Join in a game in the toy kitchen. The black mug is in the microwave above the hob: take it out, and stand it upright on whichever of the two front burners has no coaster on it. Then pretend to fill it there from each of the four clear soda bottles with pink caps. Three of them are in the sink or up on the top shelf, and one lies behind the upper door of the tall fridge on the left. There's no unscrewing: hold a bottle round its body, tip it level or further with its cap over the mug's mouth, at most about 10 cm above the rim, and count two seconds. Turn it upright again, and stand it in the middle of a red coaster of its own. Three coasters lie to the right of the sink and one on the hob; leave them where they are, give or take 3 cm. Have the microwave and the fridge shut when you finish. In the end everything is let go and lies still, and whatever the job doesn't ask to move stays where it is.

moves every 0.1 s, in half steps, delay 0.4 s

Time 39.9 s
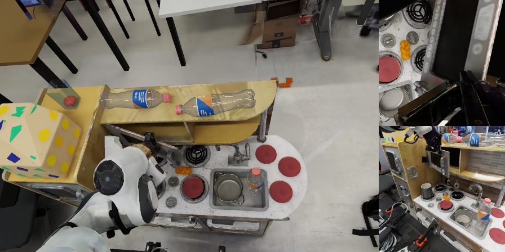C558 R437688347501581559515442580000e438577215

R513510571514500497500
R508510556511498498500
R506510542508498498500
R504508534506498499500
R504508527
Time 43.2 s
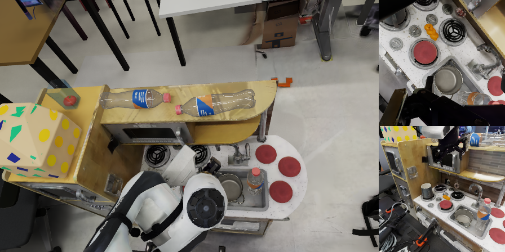C558 R475693315479586547570480568084e447574202

R644654512501504542500
R628664510508506542500
R612660512513506542500
R595652513521508540500
R585640516526510537500
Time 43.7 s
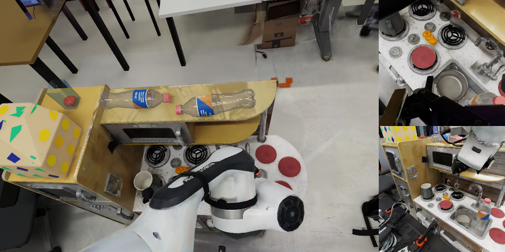C558 R497707318460576551575495566084e445587227

R574626515531510533500e641646526
R565618514533510529500e634642505
R553600514534510525500
R545586511533508522500
R532564509527506518500
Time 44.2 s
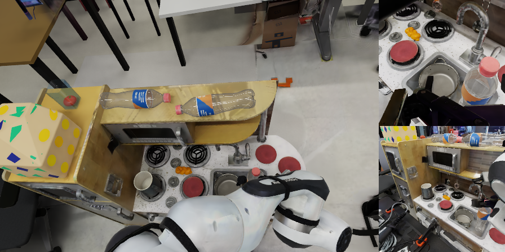C558 R517737319449558564579502561084e466616248

R522544510521502516500
R509518511511500512500
R503496509506498509500
R499482509503496507500
R497476505500496507500
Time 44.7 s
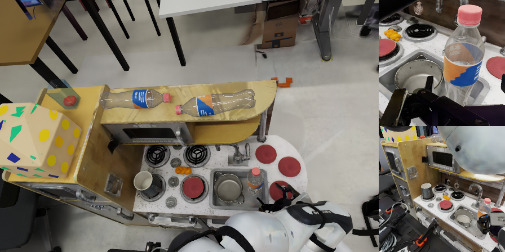C558 R526757320450538578584498555084e484637247

R496476499498498506500
R494480494497498508500
R496482492497498508500
R497484491496500507500
R498488492495500504500
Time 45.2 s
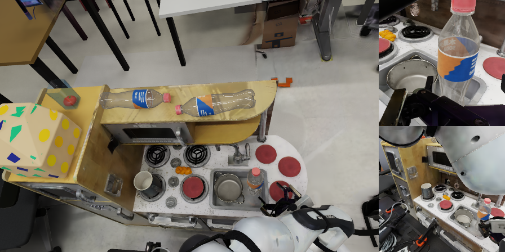C558 R527759322449534579583497555084e487643246

R497490493
R496492495
R496494495
R496498495
R495502497
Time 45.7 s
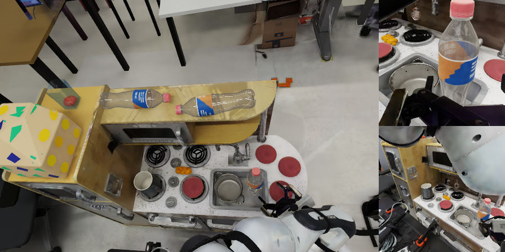C558 R527757322448533579583500555084e488643246

R497504498
R497504501
R498504503
hold
hold
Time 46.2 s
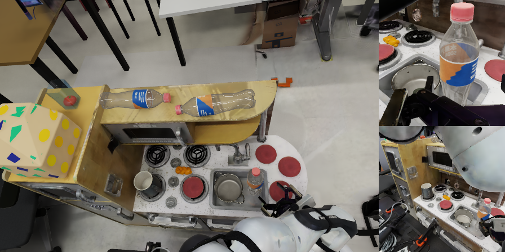C558 R526756321448533578583501555084e487641246

hold
R504502501
R504502501
hold
hold
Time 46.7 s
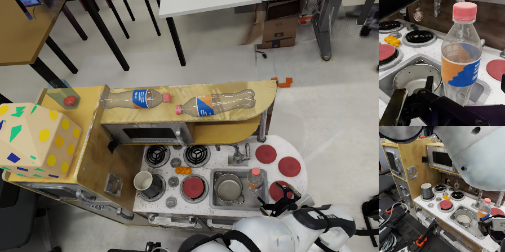C558 R526756321447534578583501556084e487641246

hold
R491508518
R478512533
R467520550500500500500
R461524563
R460528567
R463532569
R473534559
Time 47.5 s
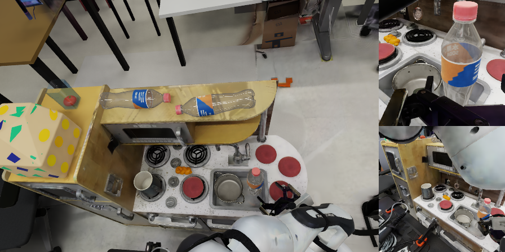C558 R524757323448535578583500556084e486641247

R478532550
R492526533498502506500
R502520523498502506500
R507516514498504506500
R508512513499504504500
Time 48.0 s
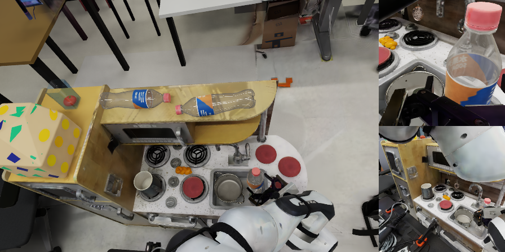C558 R515760333447535577582499557084e482643250

R507512512501504506500
R507512512501504506500
R505512511501502506460
R504510508501502503460
R504504505501500503460
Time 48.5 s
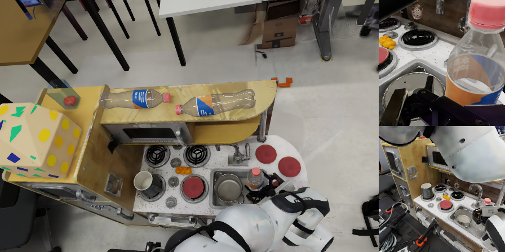C558 R515761335448536577583499556084e481645251

R502500504502500501460
R502498501500500500460
R498498499500500500460
R497498498500500500460
R497498498
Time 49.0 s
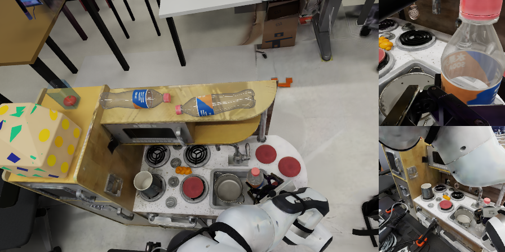C558 R516763336448534578583501555065e482647250

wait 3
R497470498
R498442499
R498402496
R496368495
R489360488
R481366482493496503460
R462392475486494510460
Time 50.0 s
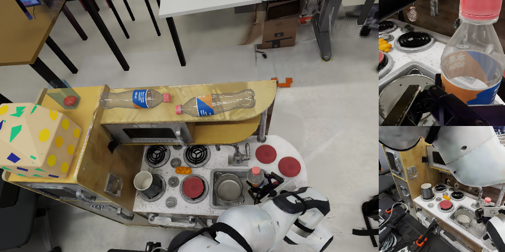C558 R517760338448534579584500555065e481644250

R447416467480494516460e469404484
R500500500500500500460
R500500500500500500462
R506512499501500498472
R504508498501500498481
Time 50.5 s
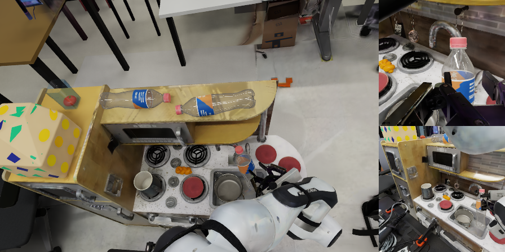C558 R516740339446535577583504556038e479631249

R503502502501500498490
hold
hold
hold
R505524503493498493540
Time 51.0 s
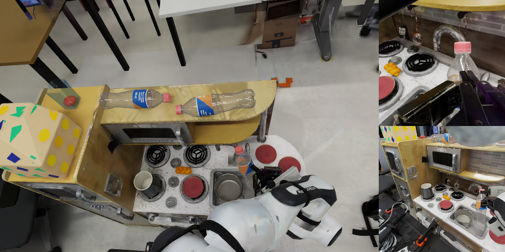C558 R515740338447535577583506555001e478628249

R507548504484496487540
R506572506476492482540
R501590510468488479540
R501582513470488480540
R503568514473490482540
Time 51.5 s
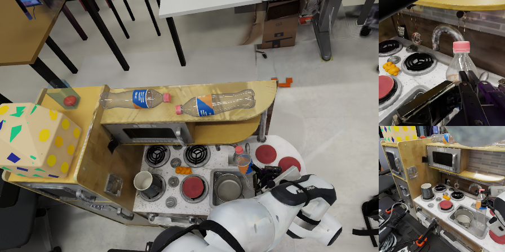C558 R516741339448537577584504555012e478629249

R504544508481492489540
R506526502487494494538
R506514494489496498530
R507510493491496499521
R503506492491496499513
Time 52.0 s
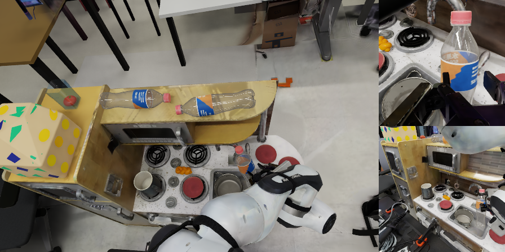C558 R516753342450552569582502557055e476635252

R502506494493496500500
R499504494494496498500
R495504497
R494502498
R496500499
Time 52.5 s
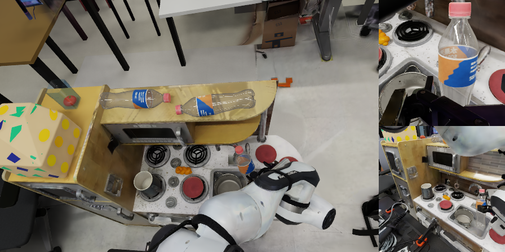C558 R518755342450555567581503558085e475637253

hold
hold
R502498497
hold
hold
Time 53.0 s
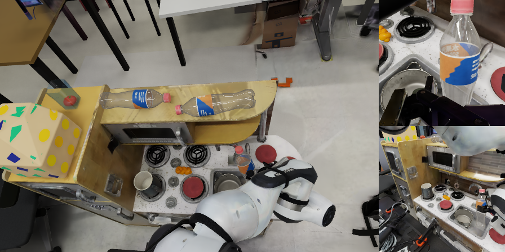C558 R517756341449557565580504559085e474637253

hold
hold
R489506512502502504500
R476516525504502505500
R467526538504502505500
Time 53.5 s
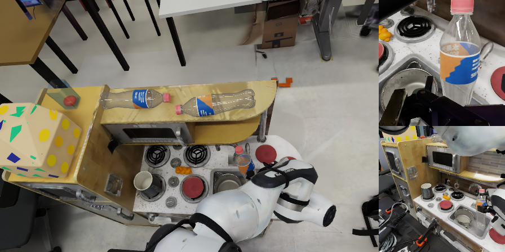C558 R517756341449557565580504559085e474638253

R461534551504502505500
R464538558505504503500
R467542560503506502500
R475538555501506498500
R481534550501506498500
R492522538502506497500
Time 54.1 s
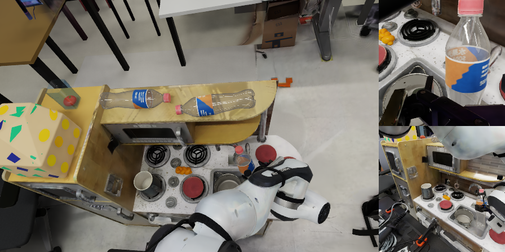C558 R511759345446554565579506561085e473641254

R500514529502508497500
R506508521502508497500
R508504517501508498500
R506504516501508498500
R507504514501508498500
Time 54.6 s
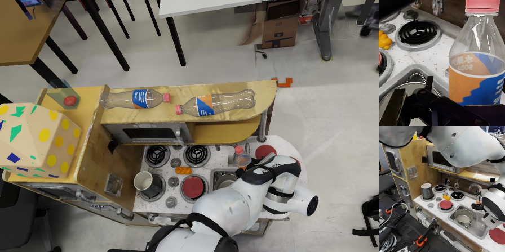C558 R506764351445554564579506562085e472646255

R504504512501506498460
R499504509501504498460
R498502506500502500460
R499502502500500500460
R499500502500500500460
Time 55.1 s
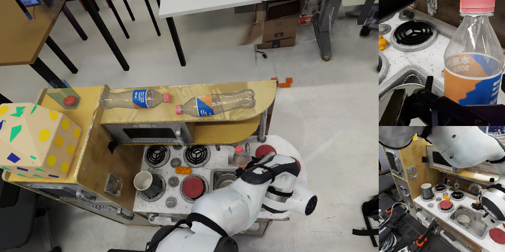C558 R507764352447554566580505559082e472647255

R499502502500500500460
R499502502500500500460
R505478489509500504490
R513454477518500509490
R521424461529500517490
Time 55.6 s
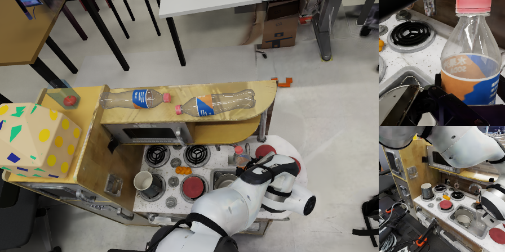C558 R508764353448553567581505559065e473647255

R527398446539498521490
R530376436544498524490
R530364433547500524490
R517370439542500523490
R503380445537500520490
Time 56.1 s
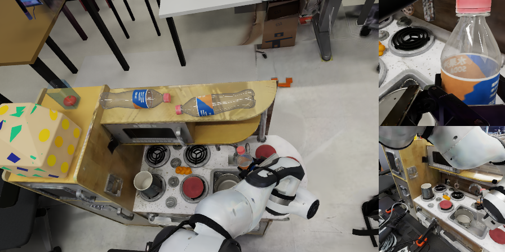C558 R510760351446545571581506559065e476646253

R477400451526496519490
R456414454516494520490e516434477
R413432454497486522490e493422486
R378442448481478526490
R343448444465472532490
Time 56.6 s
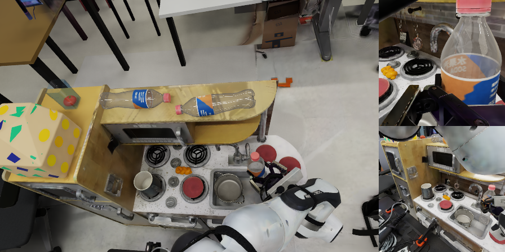C558 R517743341441521578580505560065e485640248

R321452441454468537490
R305456442445468540490
R298460443442470541490
R299464448441474542490
R302466450439476541490e444434501
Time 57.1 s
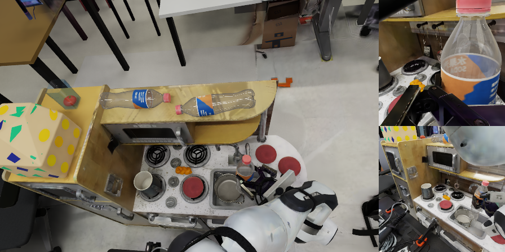C558 R499738335429519568571524566065e482633247

R307472458438480543490e450444500
R312476464437482540490
R316480469436484539490
R317486472435484536490
R321490470435482533490
